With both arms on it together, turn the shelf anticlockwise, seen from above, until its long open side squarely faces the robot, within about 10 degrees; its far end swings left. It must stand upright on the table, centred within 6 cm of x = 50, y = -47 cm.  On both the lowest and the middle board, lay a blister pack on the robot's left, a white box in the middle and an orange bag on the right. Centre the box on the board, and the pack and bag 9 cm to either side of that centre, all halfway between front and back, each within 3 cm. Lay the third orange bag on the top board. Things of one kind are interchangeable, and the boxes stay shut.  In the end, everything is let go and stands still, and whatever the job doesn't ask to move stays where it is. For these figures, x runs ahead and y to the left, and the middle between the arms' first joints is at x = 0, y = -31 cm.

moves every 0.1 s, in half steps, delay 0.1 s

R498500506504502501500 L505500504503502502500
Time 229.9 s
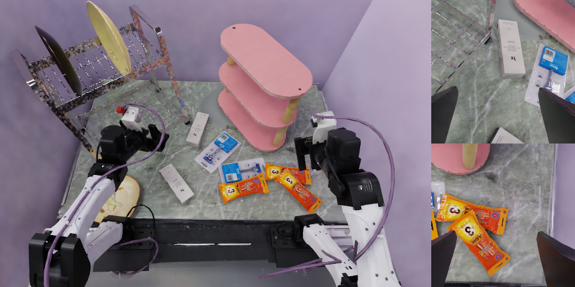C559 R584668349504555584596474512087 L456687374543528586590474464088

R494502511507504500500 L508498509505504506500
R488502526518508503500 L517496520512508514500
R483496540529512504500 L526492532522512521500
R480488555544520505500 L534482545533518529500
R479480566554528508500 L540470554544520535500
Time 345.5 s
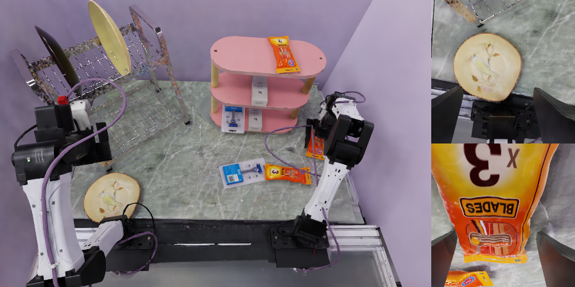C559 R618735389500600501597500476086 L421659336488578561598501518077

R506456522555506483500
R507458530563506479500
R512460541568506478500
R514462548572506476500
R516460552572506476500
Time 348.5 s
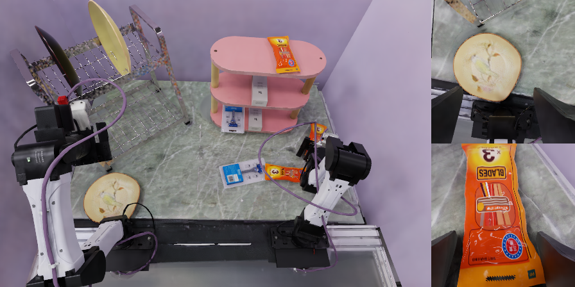C559 R617731388538526589592500460086 L421659336488578561598501518077

R500500500501500498468
R500500500501498498477
R500500500500498500484
R500500500500498500485
R500500500500498500485
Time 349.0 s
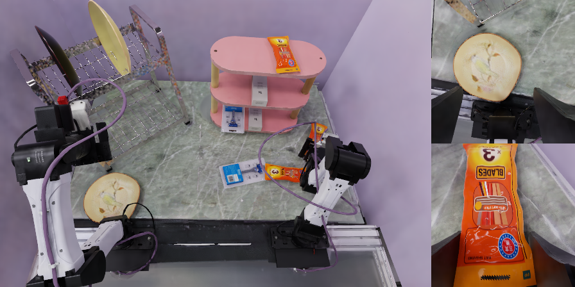C559 R617731388539525589592500460070 L421659336488578561598501518077

R500492500
R500486500
R495466496501500498490
R490448493
R470426480504506495490
R455410474510512493490
R443416463513516489490
R447432454512522491490
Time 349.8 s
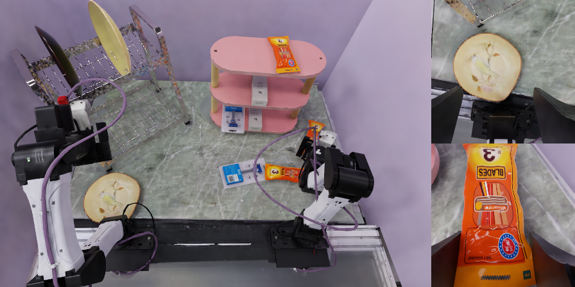C559 R610722385537524589592498462069 L421659336488578561598501518077

R464452451509526492490
R468460446509528494490
R467460443512530494490
R477464453511526496490
R474466451514526495490
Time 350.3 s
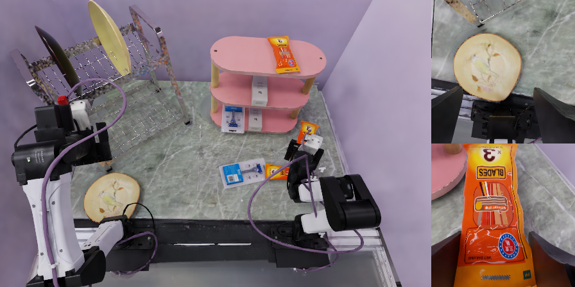C559 R596715376542519589591493458069 L421659336488578561598501518077

R473468445512526497490
R475476449512522497490
R468474452514518498490
R470478450514520498490
R474482458511516498490
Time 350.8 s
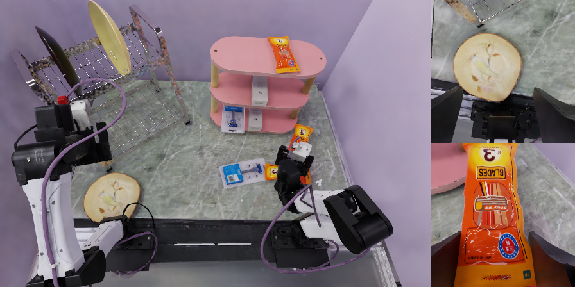C559 R586712368546514588589491455069 L421659336488578561598501518077

R461480462513508499490
R460482463513506502490
R467484468513504502490
R452486474512492504490
R449486482511488506490
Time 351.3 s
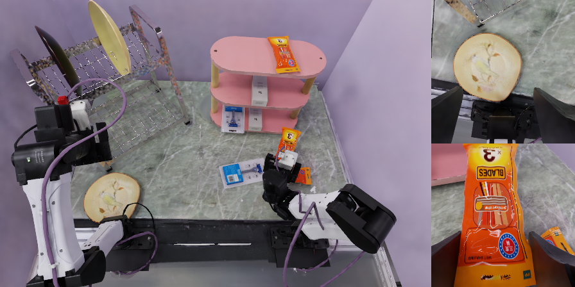C559 R574711362540509591591490461069 L421659336488578561598501518077

R454486488512488507490
R445482497513480509490
R452480504512482511490
R450476508512478511490
R456476510512480511490
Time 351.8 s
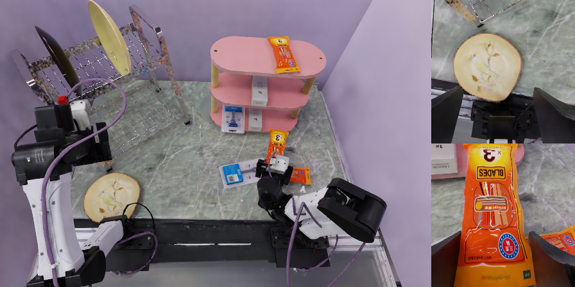C559 R564711360528507596596491473069 L421659336488578561598501518077

R457478511510480510490
R462478512508480509490
R462478512508480509490
R466478509508482509490
R468482509507484508490
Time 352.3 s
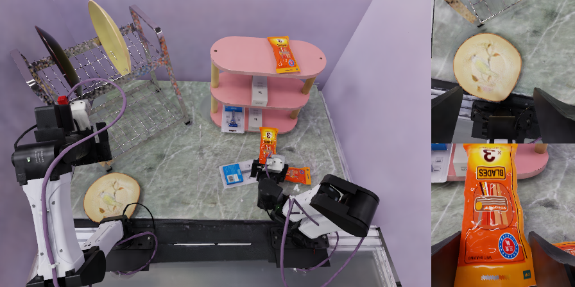C559 R558710362517505598599494484069 L421659336488578561598501518077

R474482508507488508490
R476482509507488508490
R476482509508488506490
R478480509508490506490
R484480508508492506490
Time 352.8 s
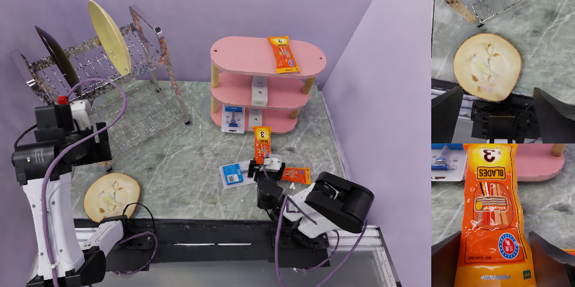C559 R554711363509505600600495492069 L421659336488578561598501518077

R490478507507496508490
R494480505507498508490
R498482506505500506490
R498482506505500506490
R499484504505500506490
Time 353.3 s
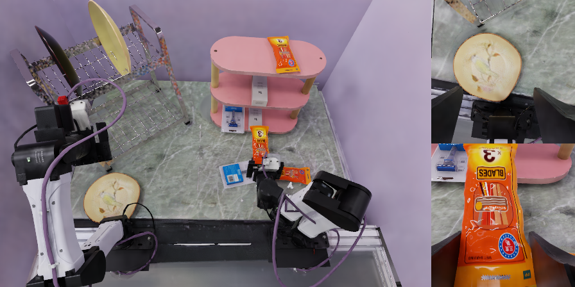C559 R552710363506504600600496495069 L421659336488578561598501518077

R498484503505500506490
R500488503504502505490
R500492503
R500496503
hold
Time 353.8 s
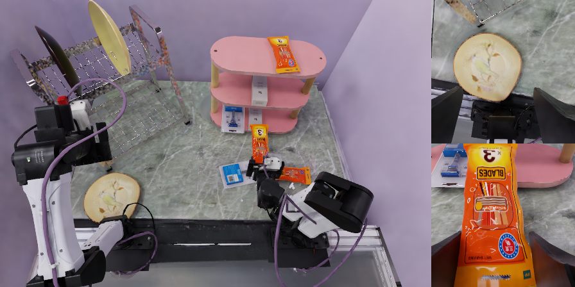C559 R552708363505502600600498495069 L421659336488578561598501518077

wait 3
R503502510
R506502519
R514506542498502499490
R513508559
R517506575497496500490
